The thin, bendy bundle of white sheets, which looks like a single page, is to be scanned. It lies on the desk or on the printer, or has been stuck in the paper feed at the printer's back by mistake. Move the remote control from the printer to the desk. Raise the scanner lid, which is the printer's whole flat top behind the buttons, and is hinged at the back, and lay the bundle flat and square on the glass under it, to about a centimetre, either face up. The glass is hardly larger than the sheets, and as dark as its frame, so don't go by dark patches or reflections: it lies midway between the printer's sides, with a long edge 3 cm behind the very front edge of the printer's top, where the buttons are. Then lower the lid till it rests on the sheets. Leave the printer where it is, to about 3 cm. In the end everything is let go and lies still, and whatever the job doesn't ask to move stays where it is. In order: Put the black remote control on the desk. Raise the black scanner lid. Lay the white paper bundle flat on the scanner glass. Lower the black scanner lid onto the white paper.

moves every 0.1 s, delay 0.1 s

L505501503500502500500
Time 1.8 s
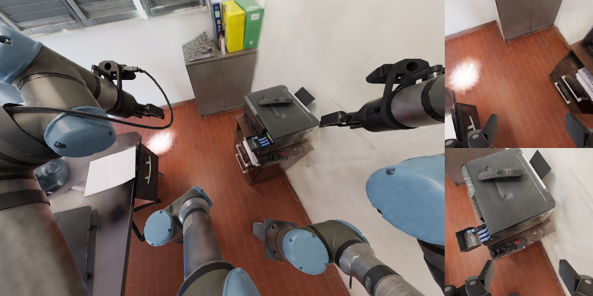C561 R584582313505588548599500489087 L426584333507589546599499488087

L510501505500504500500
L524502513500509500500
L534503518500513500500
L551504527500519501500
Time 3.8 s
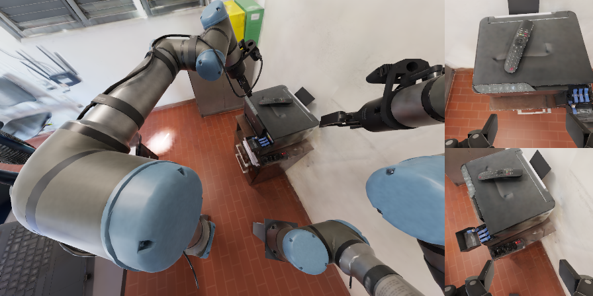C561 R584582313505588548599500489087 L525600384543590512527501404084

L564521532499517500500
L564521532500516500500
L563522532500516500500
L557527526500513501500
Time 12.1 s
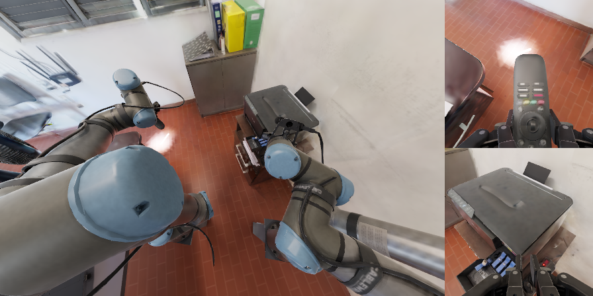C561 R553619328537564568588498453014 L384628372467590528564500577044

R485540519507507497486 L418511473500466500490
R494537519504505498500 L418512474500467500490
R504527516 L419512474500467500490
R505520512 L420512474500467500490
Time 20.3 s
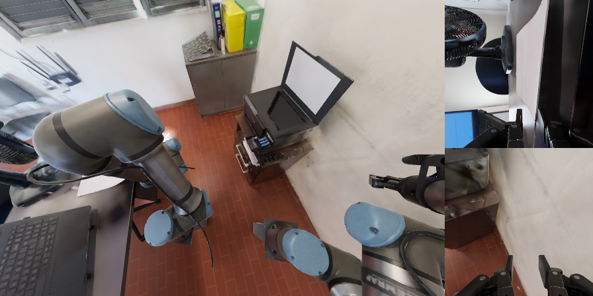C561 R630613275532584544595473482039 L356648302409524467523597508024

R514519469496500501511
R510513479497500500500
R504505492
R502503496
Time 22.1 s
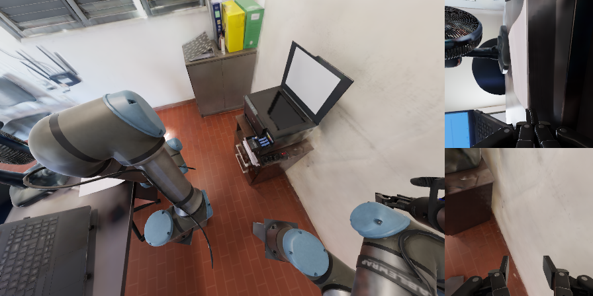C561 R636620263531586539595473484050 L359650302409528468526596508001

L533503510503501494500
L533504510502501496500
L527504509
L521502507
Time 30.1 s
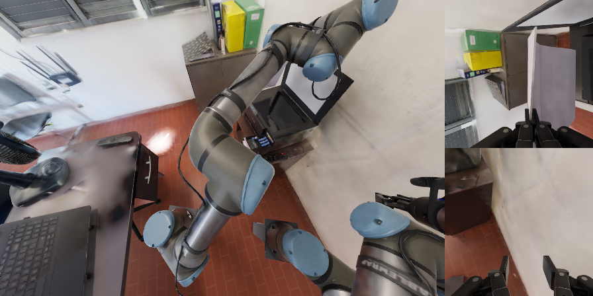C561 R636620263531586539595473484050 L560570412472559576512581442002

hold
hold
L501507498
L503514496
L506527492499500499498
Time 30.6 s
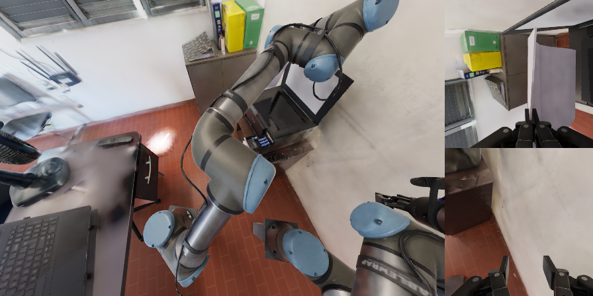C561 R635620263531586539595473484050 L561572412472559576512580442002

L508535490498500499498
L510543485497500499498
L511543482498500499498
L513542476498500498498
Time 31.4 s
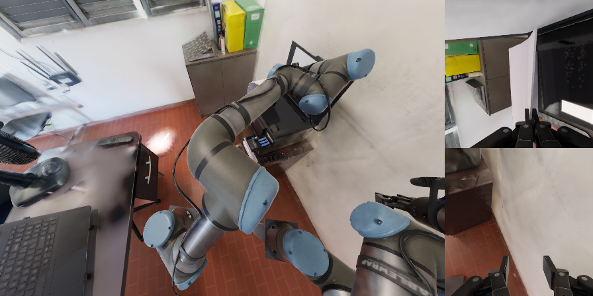C561 R635620263531586539595473484050 L569602398473564572514576437002

L514537465498500499498
L513535466
L512531469
L511529470502500500498
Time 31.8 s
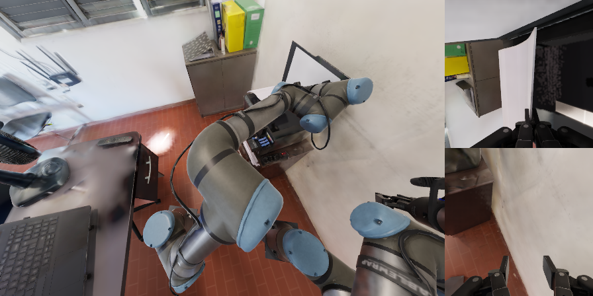C561 R635620263531586539595473484050 L574616385474566570514575435002

L511527470
L511526471503500501498
L511526473503500501498
L508524479505500502498
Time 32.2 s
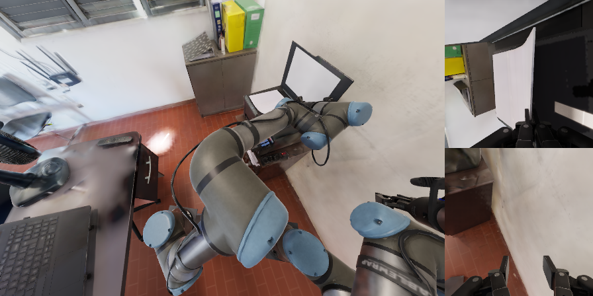C561 R635620263531586539595473484050 L578626375473564572514577437002

L506521484505500502498
L504517490505500502498
L503515492504500502498
L501509495
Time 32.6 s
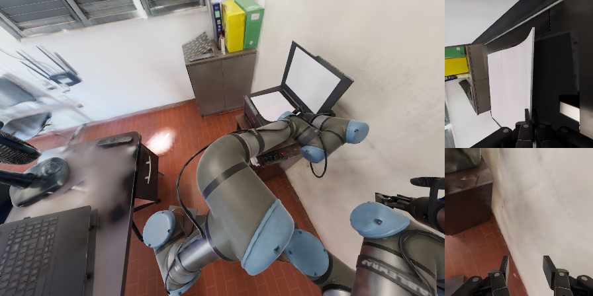C561 R635620263531586539595473484050 L580633369472559576512581442002

L500504498
L500501499
hold
hold
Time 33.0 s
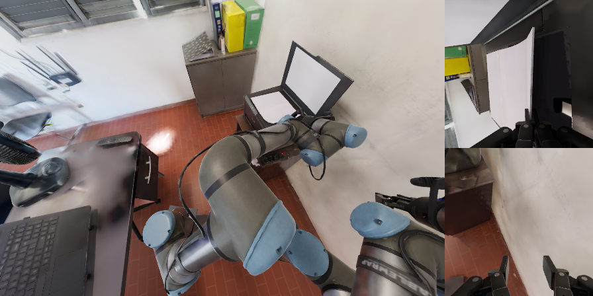C561 R635620263531586539595473484050 L580635368471557577511582443002

L501501499500500500514
hold
L500500499500500500508
hold
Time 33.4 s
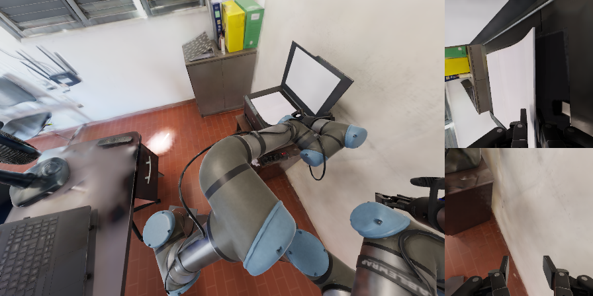C561 R635620263531586539595473484050 L580635368472557577511582443015

L500499499
L501499499500500500505
L503498493500500500507
L505497488500500499507
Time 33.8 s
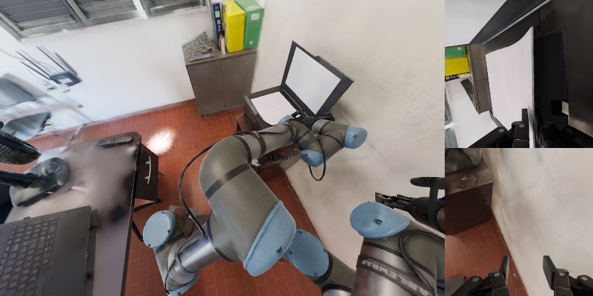C561 R635620263531586539595473484050 L580635368471558577511581443013

L507496479
L508496474
L508490475500504500500
L506485480499508500500
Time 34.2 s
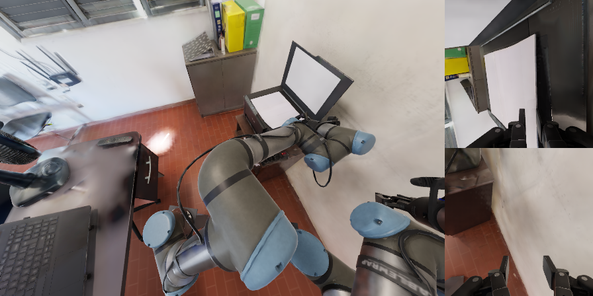C561 R636620263531586539595473484050 L583634360472558577511581443017

L503473485498517501509
L502465486496523501509
L503454488496530501517
L504449490495532500509
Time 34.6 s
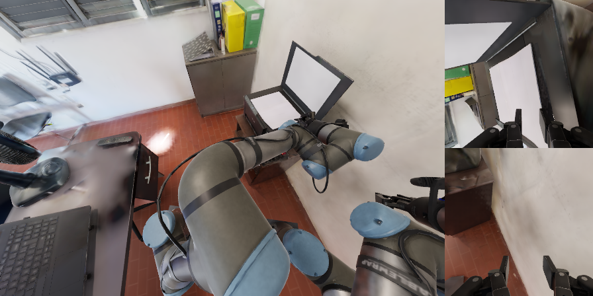C561 R636620263531586539595473484050 L585624354489560579497579439026

L510446497495535500514
L515445503494535500506
L520445510495535501510
L521445511495535501505
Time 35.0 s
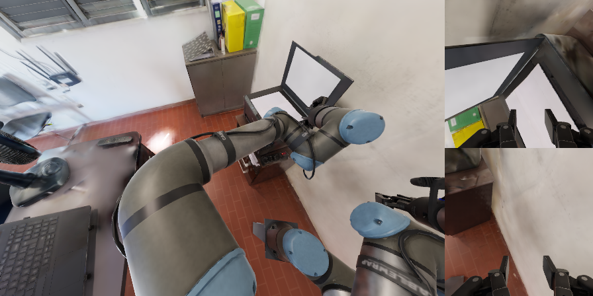C561 R636620263531586539595473484050 L589605353523566572470575441040

L522445513495535501510
L522445513495535500506
L522445513495534500510
L521446512495533500505
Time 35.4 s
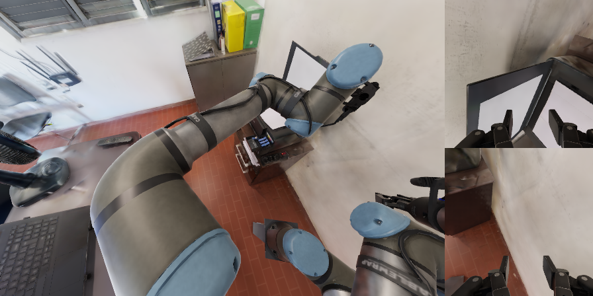C561 R636620263531586539595473484050 L597585357550570551446571455051

L518456511495528501508
L515465509496524501500
L510478507498516501500
L507485505499511500500
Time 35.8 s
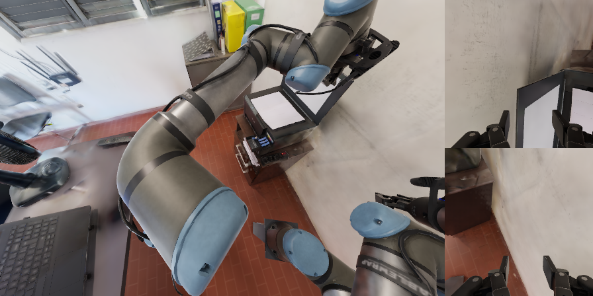C561 R636620263531586539595473484050 L604569361563573526432568473059

L503494503499504500500
L501497502
hold
hold
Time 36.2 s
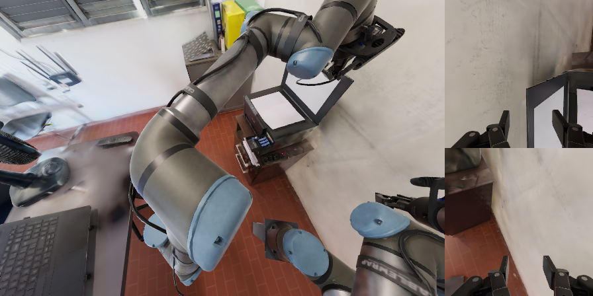C561 R636620263531586539595473484050 L605567361564573522430568476059

hold
L504505502
L508510504
L517519506
L522524507
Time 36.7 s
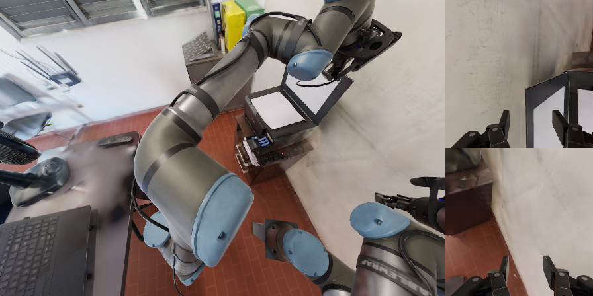C561 R636620263531586539595473484050 L607569363564574522430568476059

L522525506
L518521505
L508515501501500500476
L500511499501500500476
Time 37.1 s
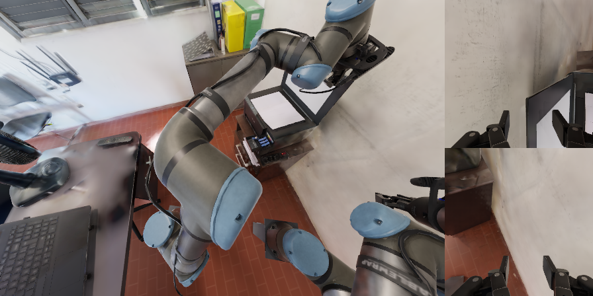C561 R636620263531586539595473484050 L614578365564573522431568476058

L490506495501500499477
L487500494501501498493
L473501490501500496500
L463504487502500495500
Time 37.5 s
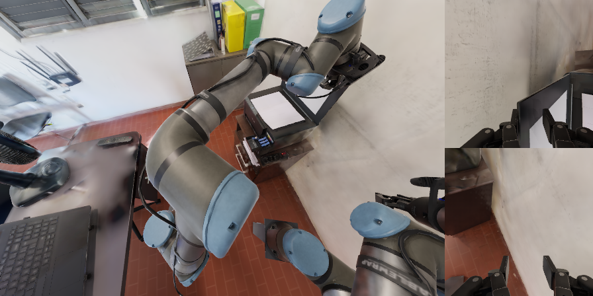C561 R636620263531586539595473484050 L610580363565572522431569477035

L452511484502500494500
L452514483502501493500
L452521483502500493500
L454524483503500493500
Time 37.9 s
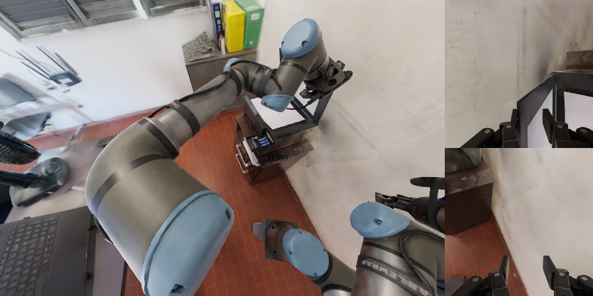C561 R636620263531586539595473484050 L594585358571567523437574478035

L457529485503500493507
L459532486503500493507
L462538487502500493515
L464540488503500493509
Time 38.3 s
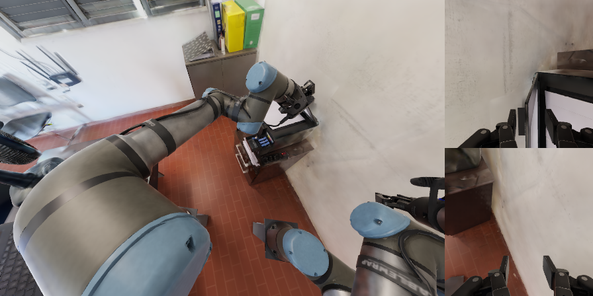C561 R636620263531586539595473484050 L578597353576559526444580481042

L469543489502500494515
L472544490502500495508
L478541492501500496509
L482538494501500497500
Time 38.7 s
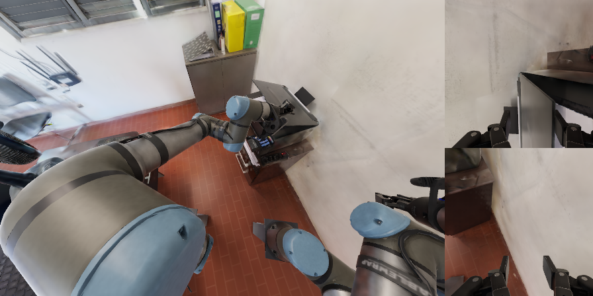C561 R636620263531586539595473484050 L567613349580553527450585483057

L486533495
L487532495501500499500
L491526497
L494521498
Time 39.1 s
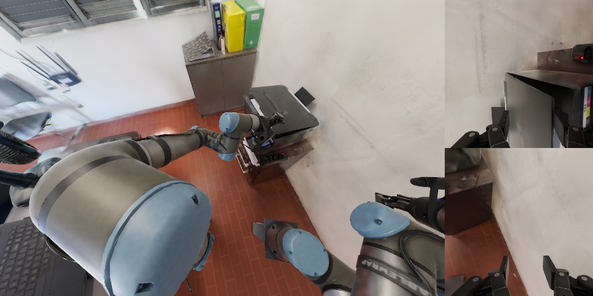C561 R636620263531586539595473484050 L562625347581551528452586484059

L497517499
L498516498
L491510496
L482505494
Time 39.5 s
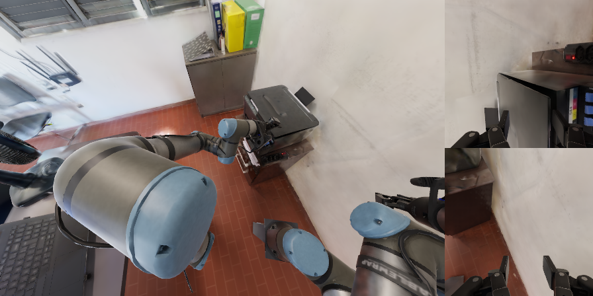C561 R636620263531586539595473484050 L560632346582551528452586484059

L473495493
L471490493
L462477495
L455468497
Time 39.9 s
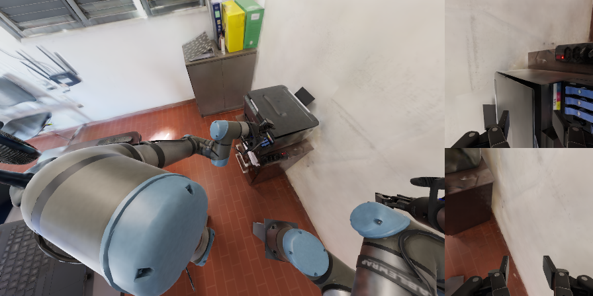C561 R636620263531586539595473484050 L551630344582551528452586484059

L453463499
L457466499
L469476499
L479484499
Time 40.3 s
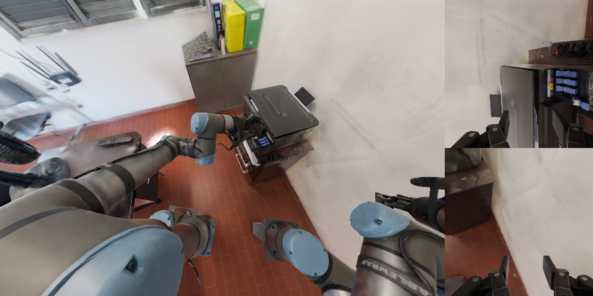C561 R636620263531586539595473484050 L535618344582551528452586484059

L492494499
L497497499
hold
hold
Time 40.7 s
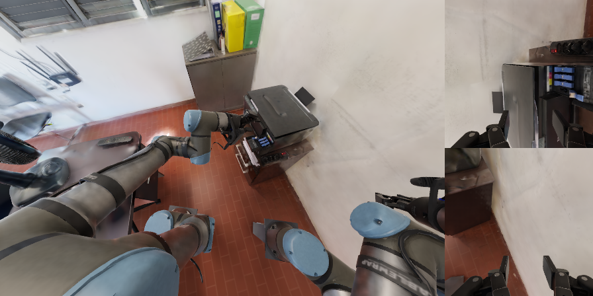C561 R636620263531586539595473484050 L531615344582551528452586484059

hold
hold
hold
hold
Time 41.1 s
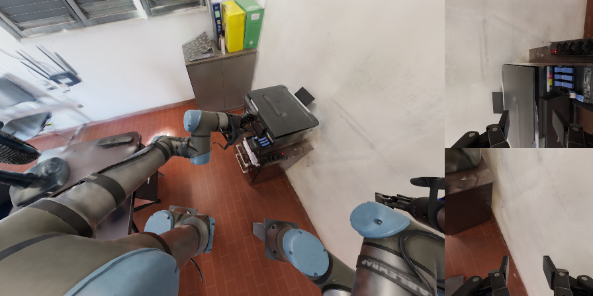C561 R636620263531586539595473484050 L531615344582551528452586484059

hold
hold
hold
hold
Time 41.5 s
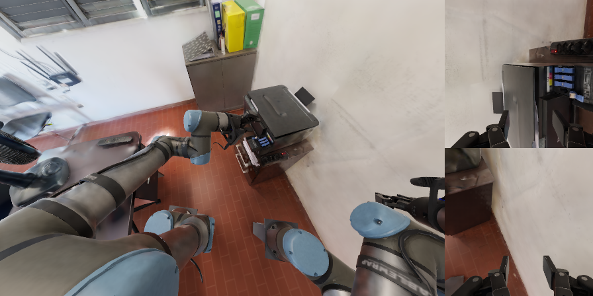C561 R636620263531586539595473484050 L531615344582551528452586484059

hold
hold
